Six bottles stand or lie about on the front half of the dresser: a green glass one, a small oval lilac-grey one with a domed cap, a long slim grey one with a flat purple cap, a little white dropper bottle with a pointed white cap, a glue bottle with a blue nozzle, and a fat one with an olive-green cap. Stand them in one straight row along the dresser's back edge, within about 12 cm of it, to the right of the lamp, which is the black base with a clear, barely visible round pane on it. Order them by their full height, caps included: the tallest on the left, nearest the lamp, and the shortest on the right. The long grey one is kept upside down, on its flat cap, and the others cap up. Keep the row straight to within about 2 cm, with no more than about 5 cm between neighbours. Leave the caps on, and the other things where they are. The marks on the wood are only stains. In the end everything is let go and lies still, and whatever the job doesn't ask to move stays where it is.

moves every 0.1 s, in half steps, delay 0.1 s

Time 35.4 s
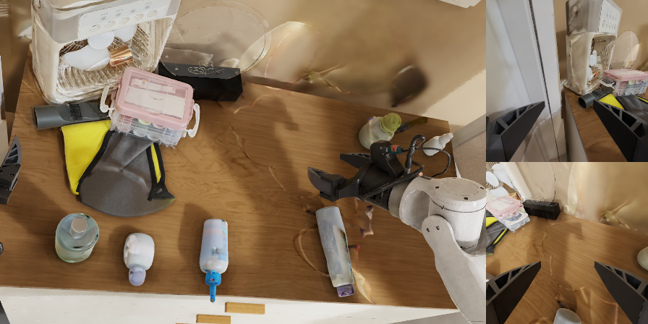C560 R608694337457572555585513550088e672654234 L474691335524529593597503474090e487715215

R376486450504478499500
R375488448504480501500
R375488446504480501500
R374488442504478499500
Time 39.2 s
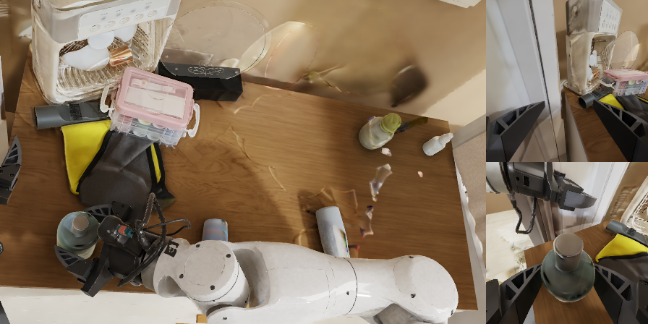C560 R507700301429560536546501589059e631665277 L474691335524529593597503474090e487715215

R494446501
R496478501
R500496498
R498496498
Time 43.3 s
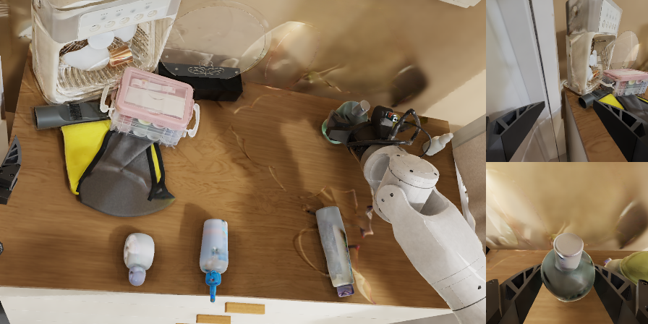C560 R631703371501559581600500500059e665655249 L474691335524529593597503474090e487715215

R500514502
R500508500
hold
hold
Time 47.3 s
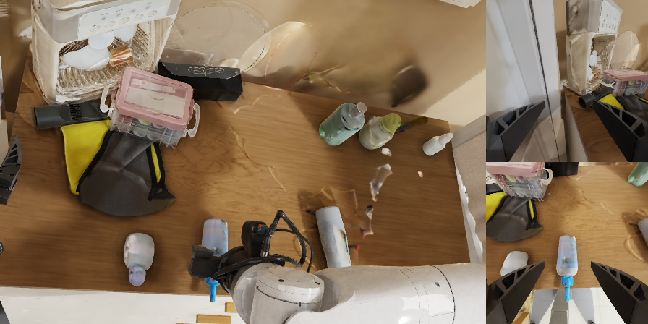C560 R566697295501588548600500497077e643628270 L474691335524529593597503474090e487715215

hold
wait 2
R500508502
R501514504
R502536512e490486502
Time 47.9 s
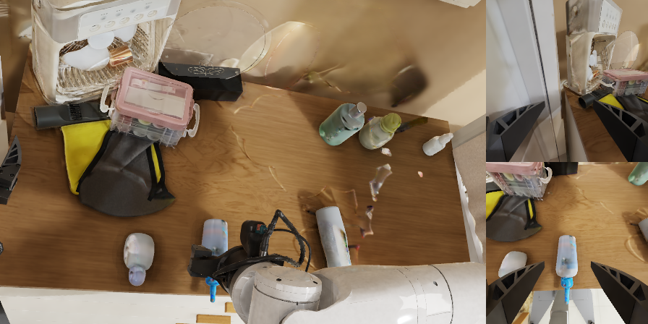C560 R566699296501588548600500497077e643628271 L474691335524529593597503474090e487715215

R501556518e485488507
R507556519
R504550513
R502538510
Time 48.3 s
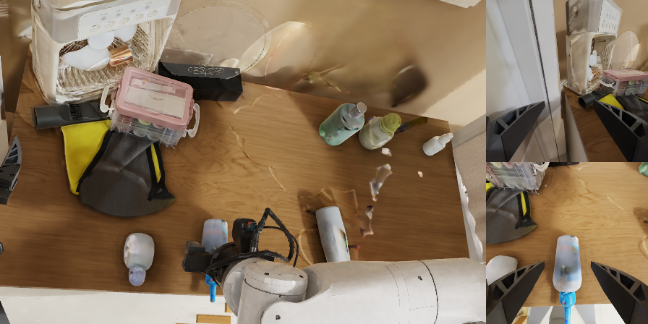C560 R566709300501588548600500497077e641627272 L474691335524529593597503474090e487715215

R501532508e485492507
R503518504500502500460e488486502
R504506501502502498460
R502500500500500500460
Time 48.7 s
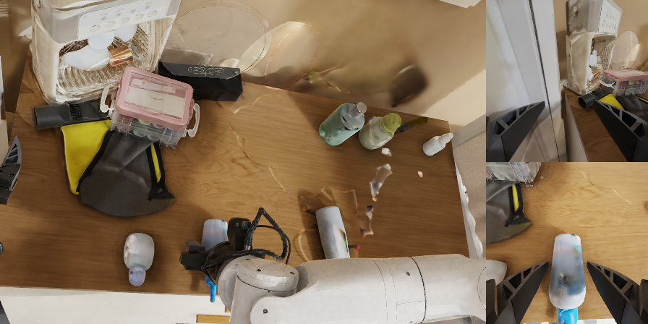C560 R566713301501588548600500496045e639627273 L474691335524529593597503474090e487715215

R502500500500500500460
R502500500500500500460
R502500498500500498460
hold
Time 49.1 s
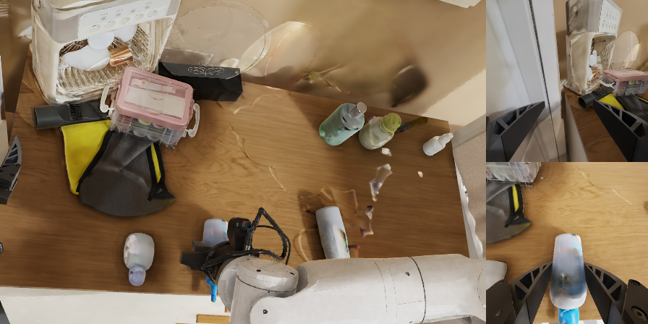C560 R566713301502588548600500496044e639627273 L474691335524529593597503474090e487715215

R500484500
R500468500
R498446502
R498432502
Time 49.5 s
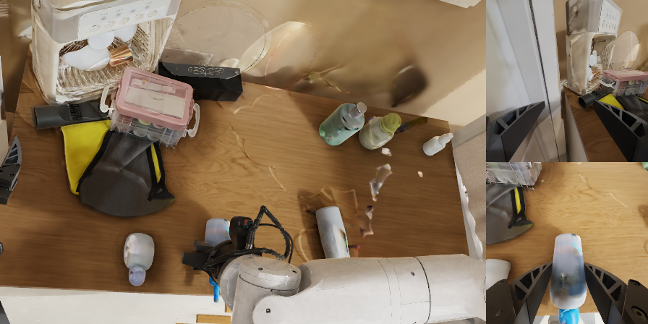C560 R567708300502588547600499497044e640625272 L474691335524529593597503474090e487715215

R499454504
R499482504
hold
hold
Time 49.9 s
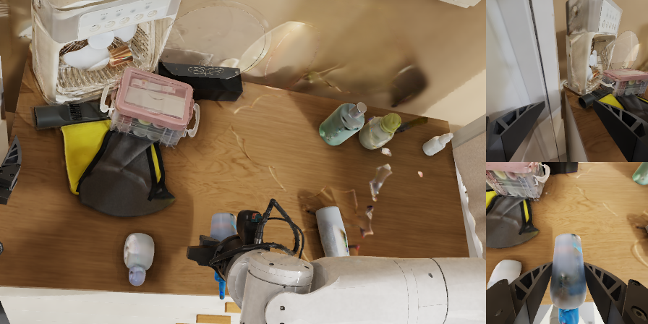C560 R566702300502588548600500497044e641622270 L474691335524529593597503474090e487715215

R500492502501494496490
R500488502505486491490
R504492511511472480490
R512500520515460469490
R525506538516458463490e475456494
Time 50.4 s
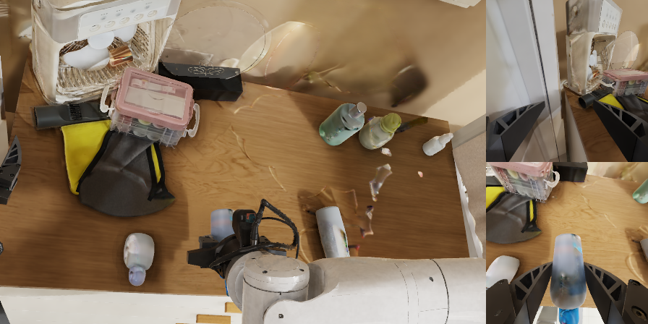C560 R567700303504584554598485516044e639619269 L474691335524529593597503474090e487715215

R533508553518458460490e476454490
R542506568521462458490
R544508567519464458490
R544504567517464457490
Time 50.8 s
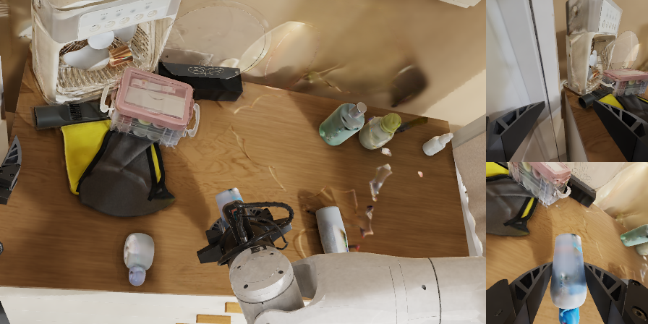C560 R575701316509573568580454539044e636613268 L474691335524529593597503474090e487715215

R544500567517464455490
R546496567514466453490e487480494
R546494567512466451490
R546488569512466451490
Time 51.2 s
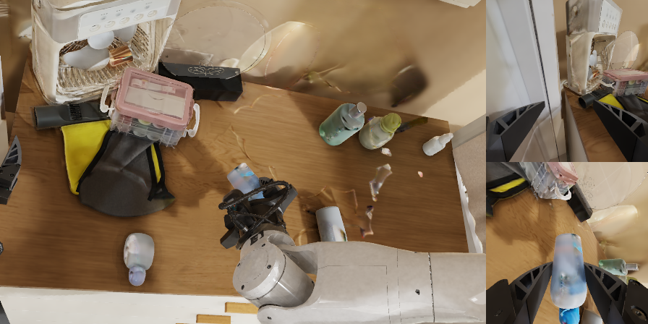C560 R583700330511561578546427551044e634610268 L474691335524529593597503474090e487715215

R546488567510468452490
R546488565508470452490
R546488565506470450490
R545490561503470449490
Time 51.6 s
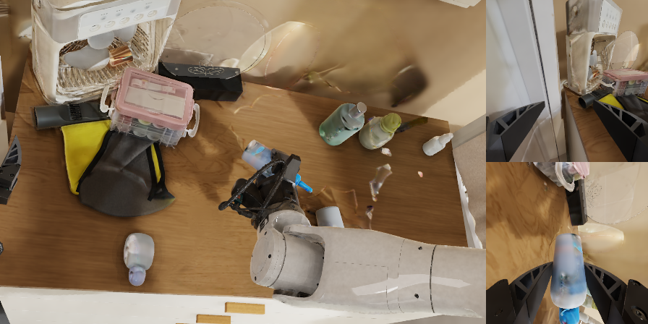C560 R591698343511553584504415553044e629605266 L474691335524529593597503474090e487715215

R545490559503470449490
R542492556503470447490
R540494554503470447490e423474503
R535496551501470447490e420482506
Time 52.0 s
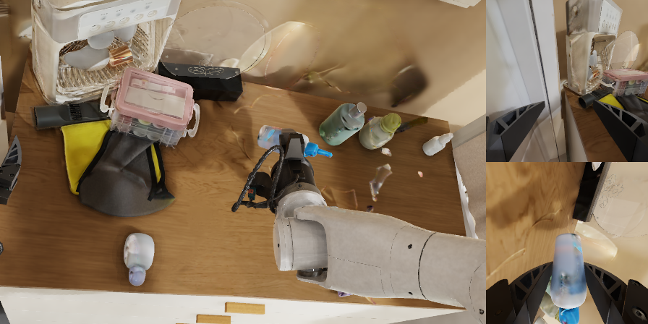C560 R599698354509548587461421547044e619601266 L474691335524529593597503474090e487715215

R535496549499468445490
R532498545497468446490
R531500541497470446490
R529504538497468446490
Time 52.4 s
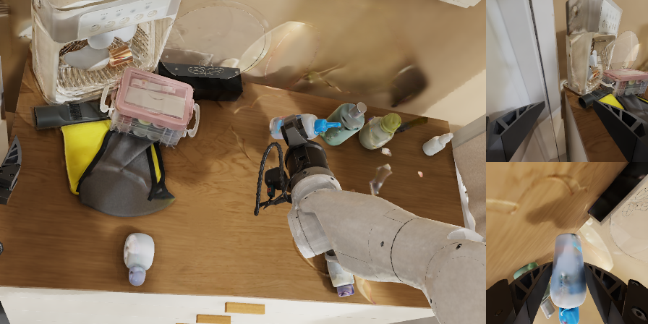C560 R605698363506547588424445535044e604600268 L474691335524529593597503474090e487715215

R528506536497468446490
R526504532495470448490
R522504531495470450490
R516502524496472454490
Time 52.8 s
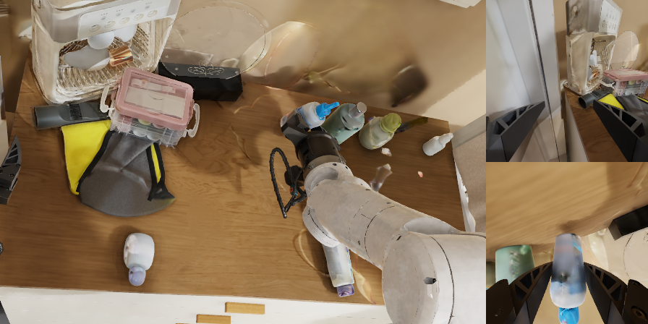C560 R609699370503548588404478515044e594603270 L474691335524529593597503474090e487715215

R510504512495474460490e483514507
R503508508498482474490e501508506
R505510507500492486490
R503516504499496492490
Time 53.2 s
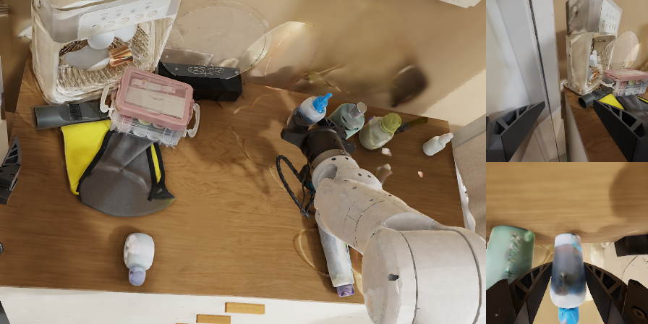C560 R610701371501550587400499502044e590606272 L474691335524529593597503474090e487715215

R501512506
R501506504e513504506
Re514498502
hold
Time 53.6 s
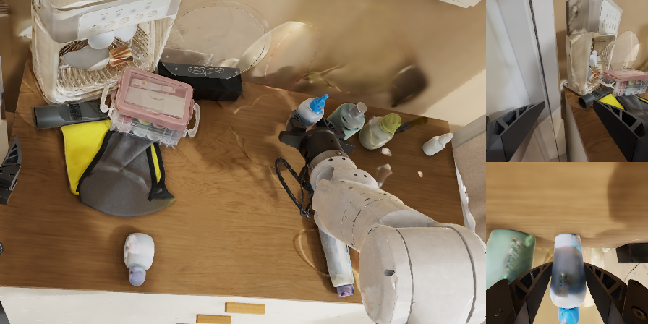C560 R610703372501550586400500501044e591607273 L474691335524529593597503474090e487715215

hold
hold
hold
R500500502500500500514
R500500500500500500513
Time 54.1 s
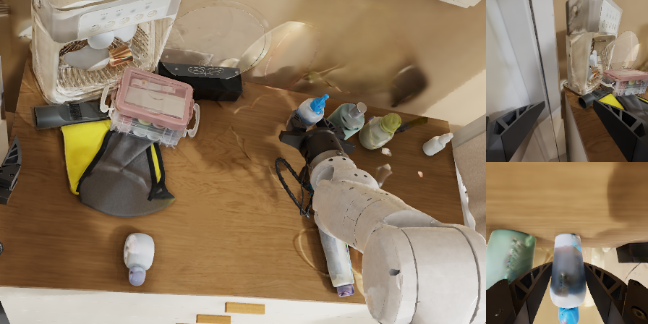C560 R610703372501550587400500501045e591607273 L474691335524529593597503474090e487715215

R500500500500500500511
hold
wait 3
R500488486
R500476474
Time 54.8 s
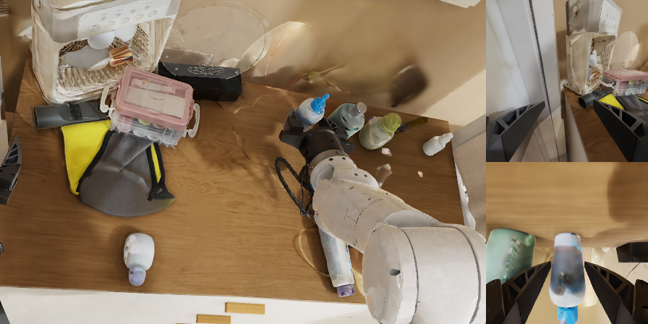C560 R611702371501550586400500501056e591605271 L474691335524529593597503474090e487715215

R500466464492494501500
R501466457484490501500
R530474450472488501500e531446458
R549488441460484503500e545454464
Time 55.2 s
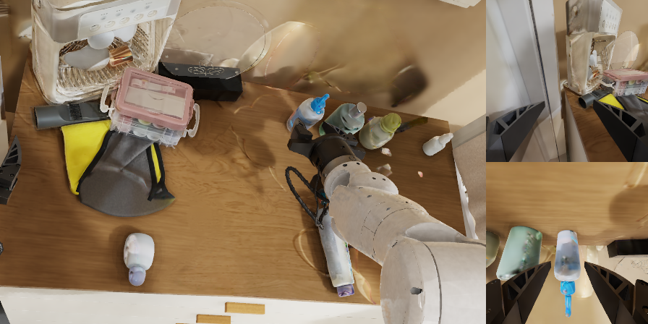C560 R611698361495562578400500494056e593598265 L474691335524529593597503474090e487715215

R563488432452486504512
R560488427449486501512
R552486422449486499518
R542490416447488497512
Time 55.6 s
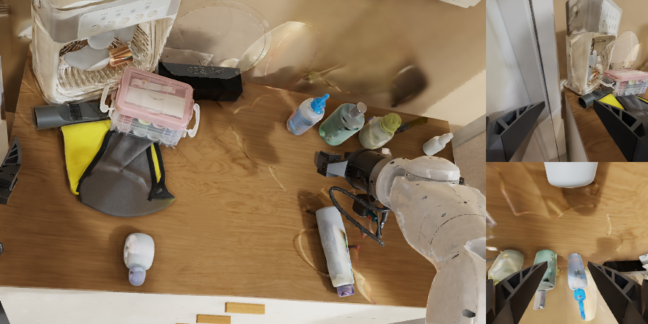C560 R622697344486587547402493483072e599592260 L474691335524529593597503474090e487715215

R532488415446490493507
R524488415446490491500
R510490417445492487500
R501492421445496485500e486514513
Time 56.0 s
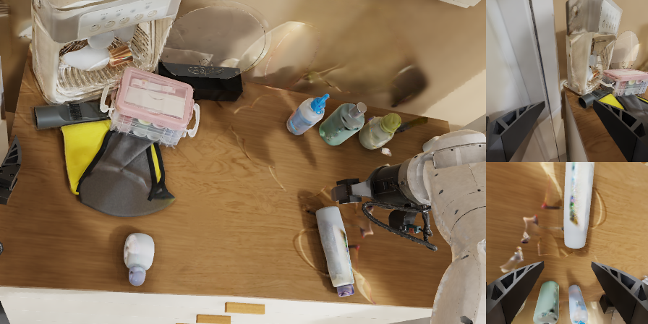C560 R627696324490599506402491480078e598592261 L474691335524529593597503474090e487715215

R489490427448498481500e472518517
R481492434450498478500
R485508460466498481500
R492522487484500489500
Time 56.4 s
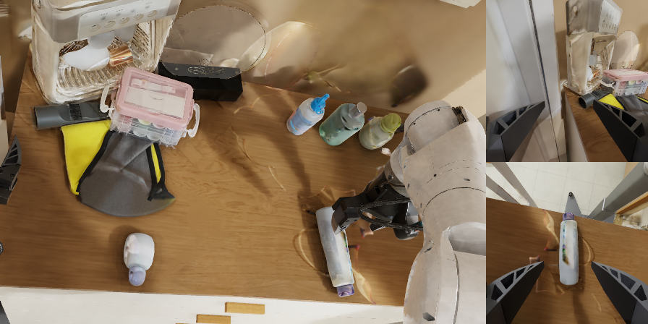C560 R625695310504596472402498482078e593596264 L474691335524529593597503474090e487715215

R499514494493500495500
R498504500e485512507
Re487508504
hold
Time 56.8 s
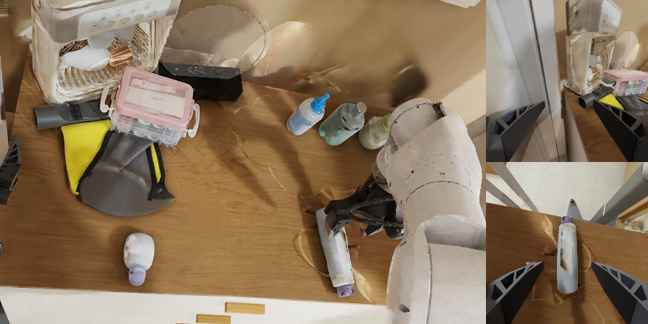C560 R625697310506595469402500482078e591599266 L474691335524529593597503474090e487715215

hold
hold
R500510498
R499520496
R502540489
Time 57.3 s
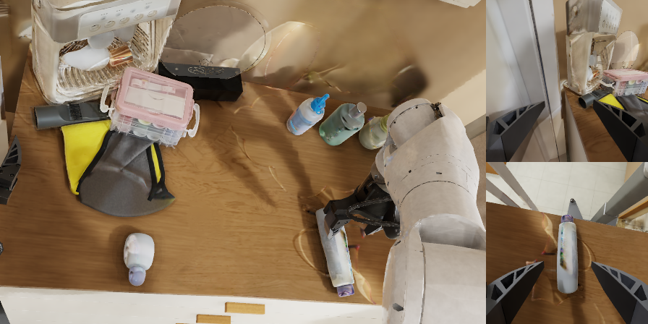C560 R625699310505595469402500482078e590600267 L474691335524529593597503474090e487715215

R502554487
R501554484
R504546485
R504536489
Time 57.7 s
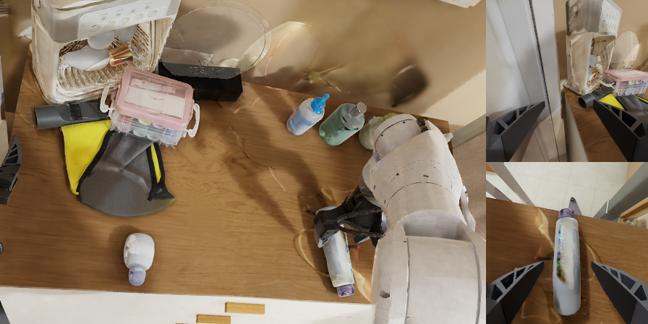C560 R625709308505595469402500482078e589603269 L474691335524529593597503474090e487715215

R502530489
R503516493500500500460
R503506495498500498460
R502500500500500498460
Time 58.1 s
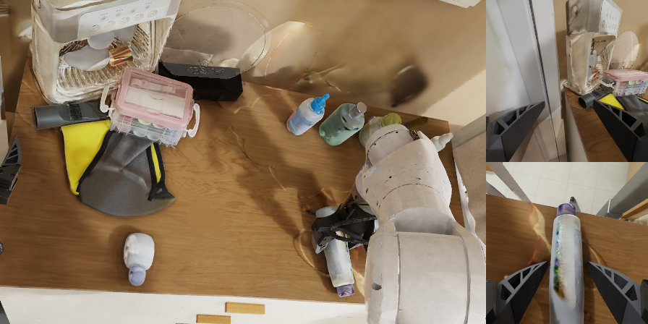C560 R625713306506595469402500482046e589605270 L474691335524529593597503474090e487715215

R502500500500500500460
R502500500500500500460
R502500500500500500460
R500500500500500500460
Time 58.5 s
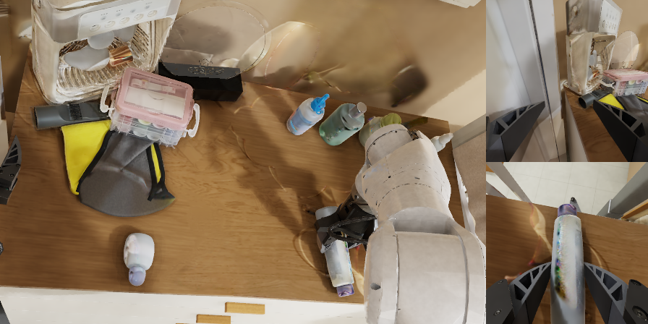C560 R625713307506595469402500482045e588604270 L474691335524529593597503474090e487715215

R500484500
R500468500
R500446502
R500434500
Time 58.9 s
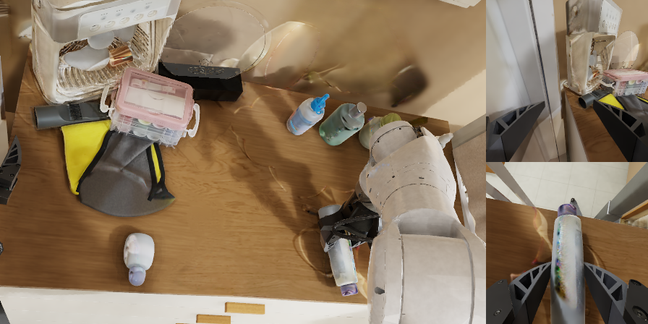C560 R625707306506595468402500481045e589602268 L474691335524529593597503474090e487715215

R498458502
R498488502
hold
hold
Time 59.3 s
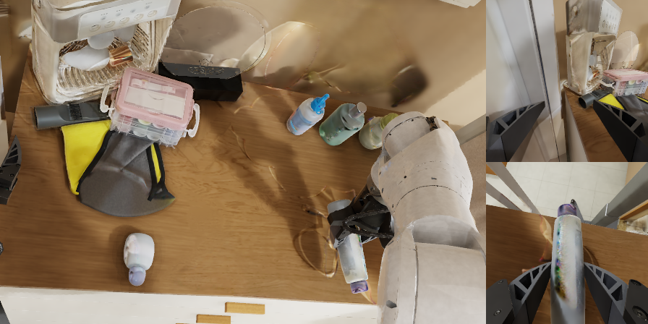C560 R625702306506595469402500481045e588599265 L474691335524529593597503474090e487715215

R497490505506502501490
R495478507513502502490
R488472535529504503490
R476472561543508505490
R470470574550508506490
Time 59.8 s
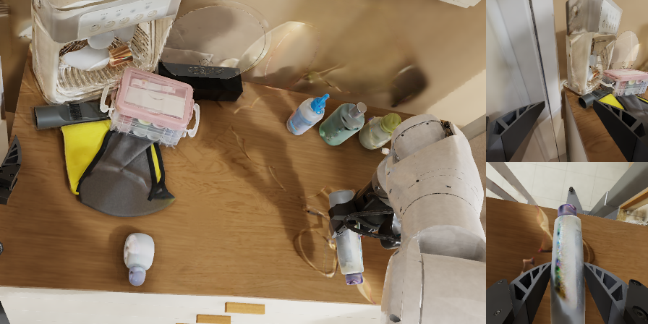C560 R622697314501599489401500485045e587594260 L474691335524529593597503474090e487715215

R469470576552506505490e502462453
R467472577554506505490e514458453
R454476577554506509490
R456480575552506507490
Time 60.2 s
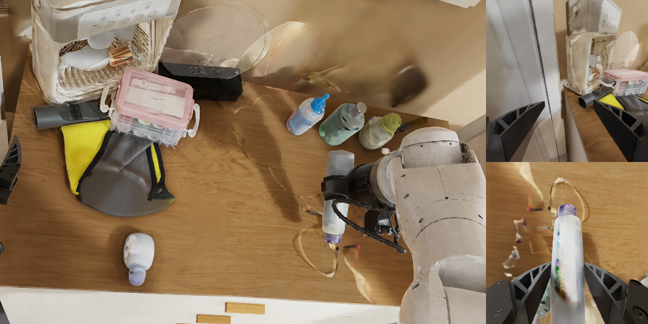C560 R615692332497596529400500491045e586588253 L474691335524529593597503474090e487715215

R458482574552506505490e519480479
R456484577551504503490e536482488
R447484578550504508490
R444488577548504506490
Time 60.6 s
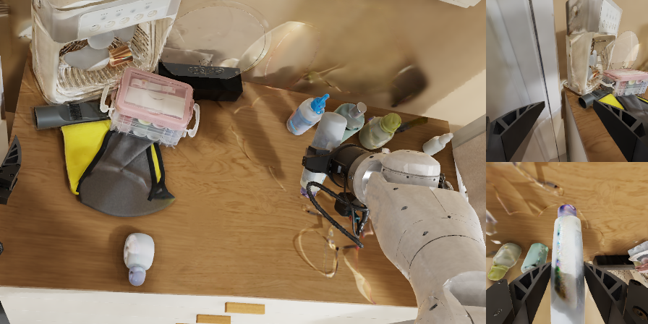C560 R606687350496576565400499495045e588587251 L474691335524529593597503474090e487715215

R446494576547504504490e516520536
R449502568543504501490e522528545
R452506561539504503490
R458508550531504501490
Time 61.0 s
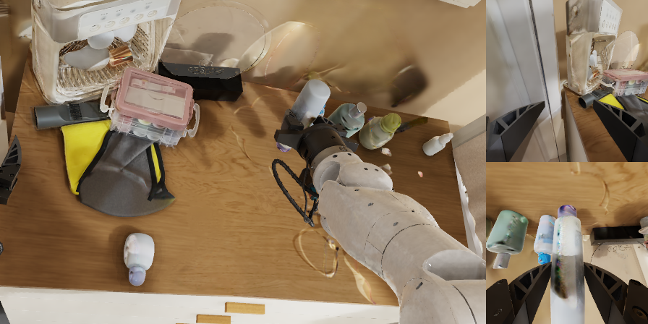C560 R596685365498550586400499498045e589592258 L474691335524529593597503474090e487715215

R466512538524502500490
R473510529520502499490e506534535
R483516521516504499490e512530532
R490516512511502502490
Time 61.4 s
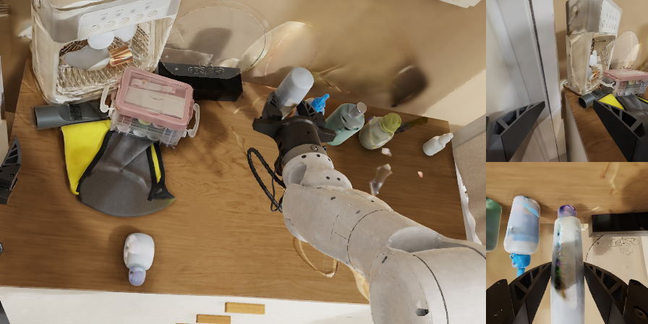C560 R591687371501536593400500500045e588599266 L474691335524529593597503474090e487715215

R497522505
R501518504
R501514506
R503504506
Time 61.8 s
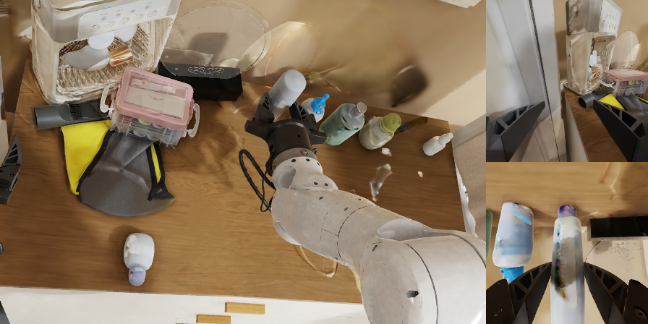C560 R591692372500535594400500500045e589603269 L474691335524529593597503474090e487715215

Re511502504
Re511500504
hold
hold
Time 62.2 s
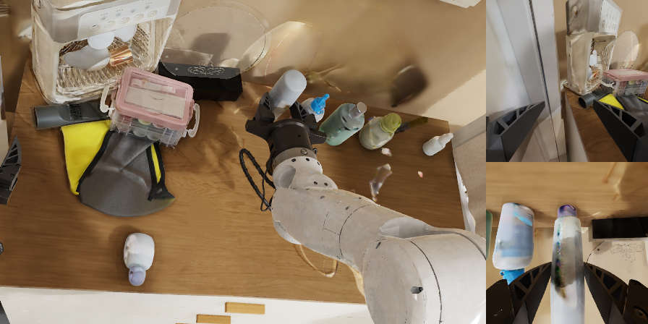C560 R591692372501535594400500501045e590603269 L474691335524529593597503474090e487715215

hold
R498500500502500500514
R498500500502500500513
R500500500500500500511
